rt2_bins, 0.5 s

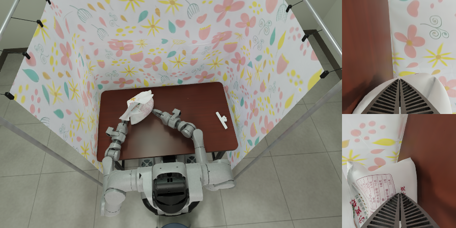R 590 93 67, 65 72 -25, -17 -18 -97, 0. L 582 277 69, 96 -26 -11, 11 -3 99, 0. Camera -199 -3 1386, 49 -2 -87, -8 -100 -2

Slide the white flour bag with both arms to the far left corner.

0 143 146 128 126 129 132 255 130 144 128 128 130 142 255
